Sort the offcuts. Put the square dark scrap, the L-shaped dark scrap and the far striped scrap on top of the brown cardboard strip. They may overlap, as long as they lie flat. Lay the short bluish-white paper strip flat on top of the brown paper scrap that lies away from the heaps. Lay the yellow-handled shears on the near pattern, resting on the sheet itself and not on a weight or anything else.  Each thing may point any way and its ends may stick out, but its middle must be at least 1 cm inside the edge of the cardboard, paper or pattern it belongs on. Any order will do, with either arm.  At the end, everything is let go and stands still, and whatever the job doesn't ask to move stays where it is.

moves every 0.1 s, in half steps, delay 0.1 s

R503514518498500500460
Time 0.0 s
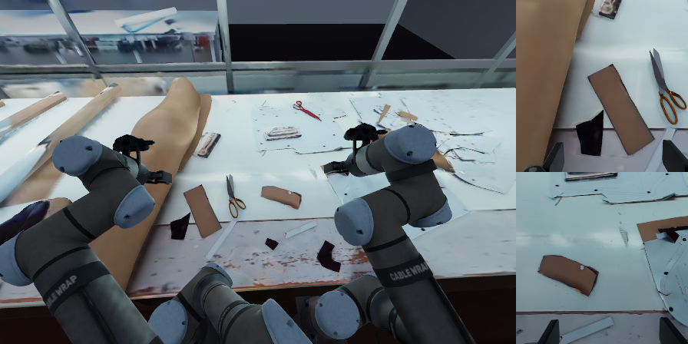C550 R569634364496586551600501506087 L415640354498589546600498507088

R507530535494498500460
R513558569490498499460
R519584598486498499490
R525606624482496499460
R529622643480496499473
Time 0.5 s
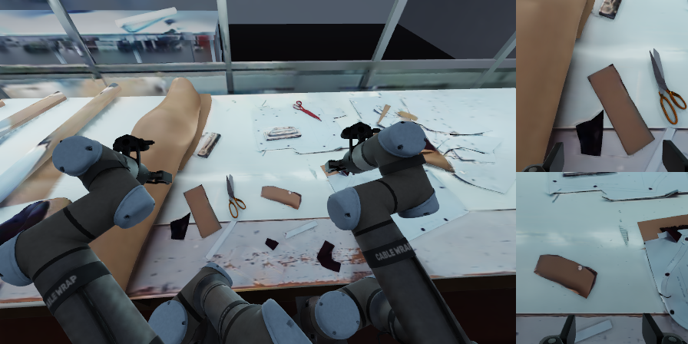C550 R570640371496588548600500507055 L415640354498589546600498507088

R531632653476496498488
R532634661476494498488
R534636663474494498495
R534638663472494498500
R534638663470494498500
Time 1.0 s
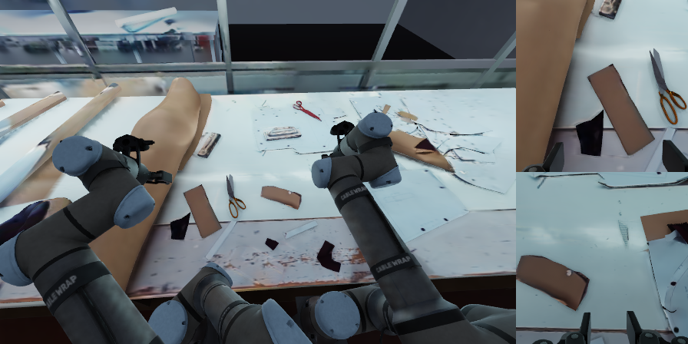C550 R575659393496593536600500509035 L415640354498589546600498507088

R534638665470494496500
R534638665470494496500
R534640665470494496500
R532642663470494496500
R532644661470494496500
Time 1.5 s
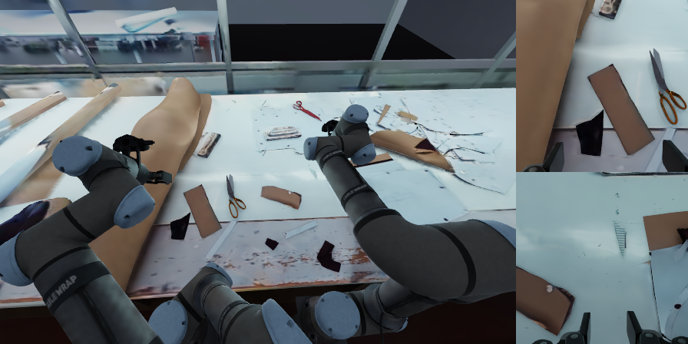C550 R579679418497598521599500513036 L415640354498589546600498507088

R532648657472494496500
R531650655474494496500
R529654643476494496500
R528656630478496496500
R522650602482496497500
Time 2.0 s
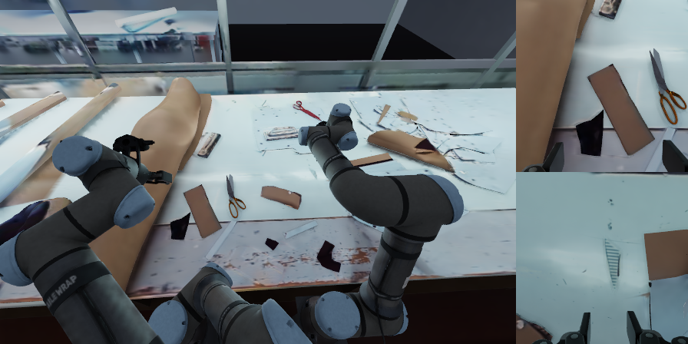C550 R584703444499600506599500516036 L415640354498589546600498507088

R516642575486498499500
R511618547490498499500
R508594527494500500500
R505564514
R503538508
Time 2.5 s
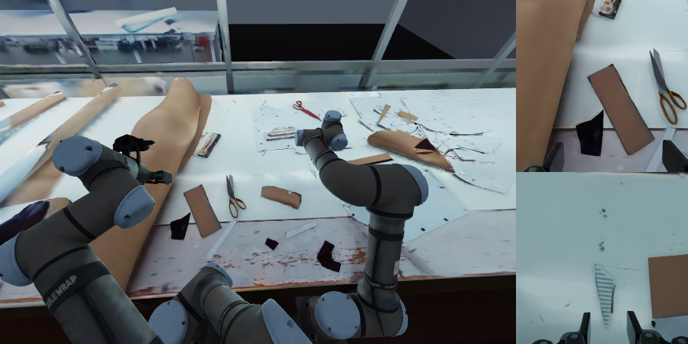C550 R586720452500600500599500517036 L415640354498589546600498507088

R502522504
R502512502
R502506500
R502504500
R502504500
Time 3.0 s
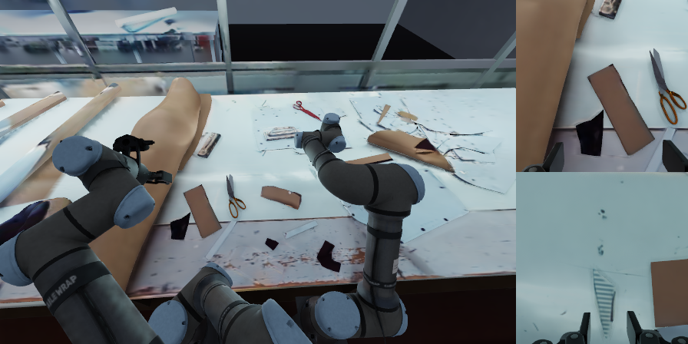C550 R586724453500600500599500517036 L415640354498589546600498507088

hold
hold
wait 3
R498520498
R496542496500498500500
R496566494
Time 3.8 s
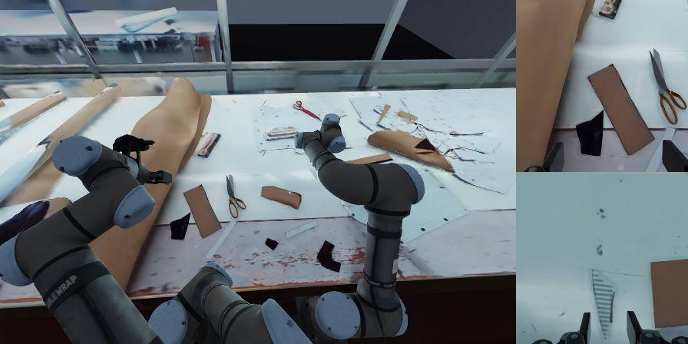C550 R586725453500600500599500517036 L415640354498589546600498507088

R494582494
R494580496500496500500
R494572496
R496556498
R498542498
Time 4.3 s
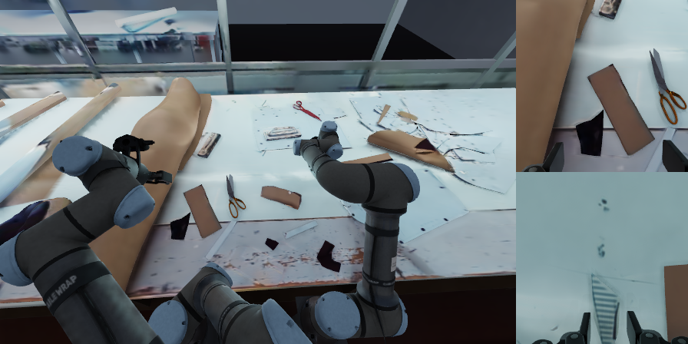C550 R586735452500600500598500518036 L415640354498589546600498507088

R498530500
R498522500
R498516500
R498512500
R498510500
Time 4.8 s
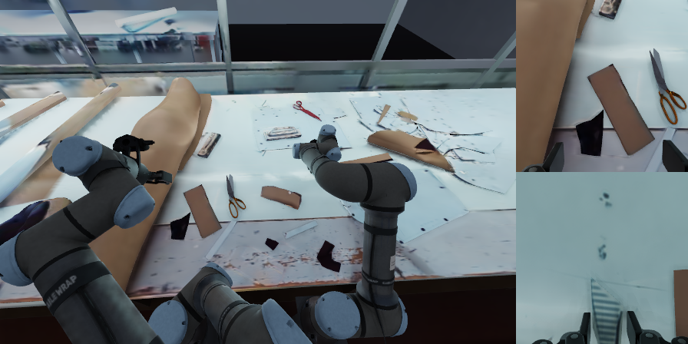C550 R586740452500600500598500518036 L415640354498589546600498507088

R498508500
R498508500
R498506500
R498506500
R498506498
R498506498
R498506498
R498506498
R498506498
R498506498
R498506498
R498506498
R498506498
R498506498
R498506498
R498506498
R498502498
R498500498
R498498498
R498494498
R498494498498500500464
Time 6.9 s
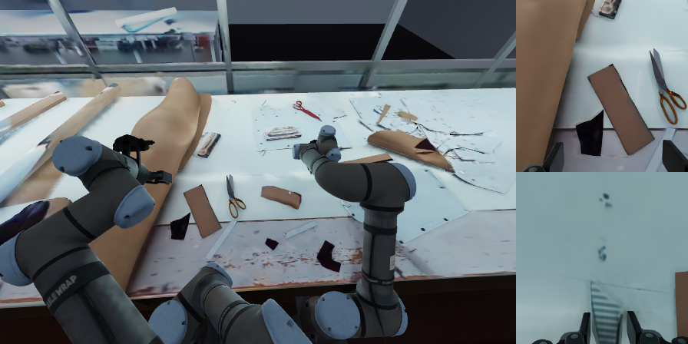C550 R586741453500600500598500518036 L415640354498589546600498507088

R498494498498500500464
R498476498500500500464
R496460500
R484432497500500500474
R472406496502500500475
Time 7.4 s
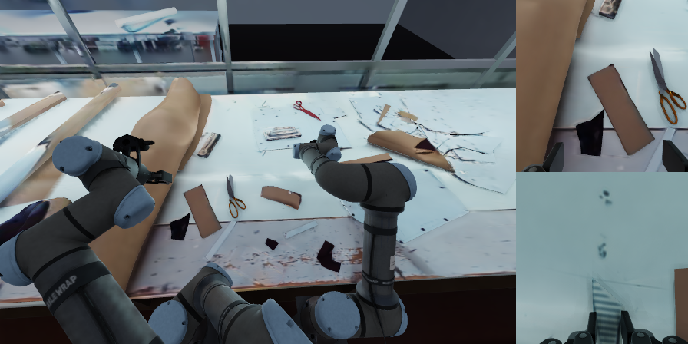C550 R586739452500600499598500518025 L415640354498589546600498507088

R462412493502500500475
R455426491
R462448493
R472468494
R484482497
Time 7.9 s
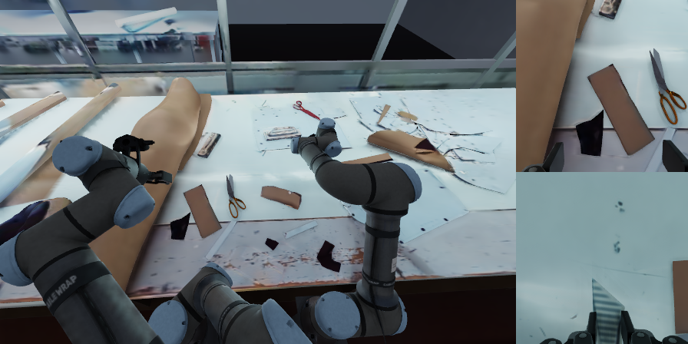C550 R581729451500600500598500518025 L415640354498589546600498507088

R490488497
R494492500
R496494500
R498494500
R498496500
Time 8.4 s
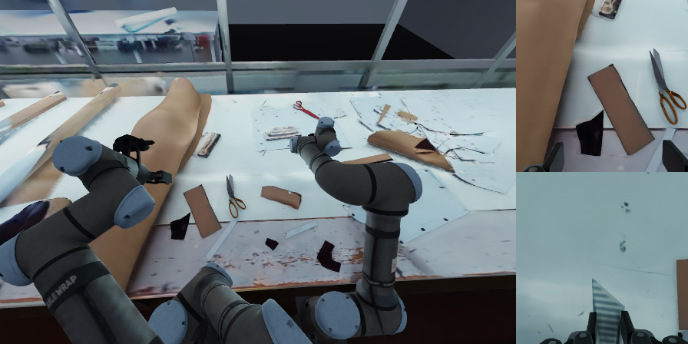C550 R580727451500600500598500518025 L415640354498589546600498507088

hold
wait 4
R472502494500504500490 L500480500
R445502486500510500490 L500460500
R398500474500520500490 L500438500
R358500465500526500490 L500422500
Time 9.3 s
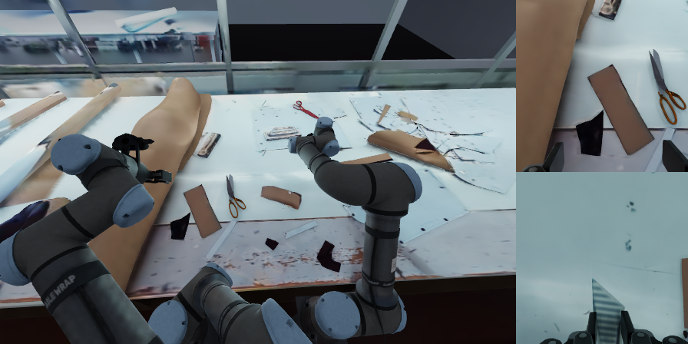C550 R577727450500600500599500516025 L415638354498589546600498507088

R327498457500534500490 L500414500
R305500451500540500490 L500410500
R293500446500546500490 L500408500
R287500446500552500490 L500406500
R284500444500556500490 L500416500
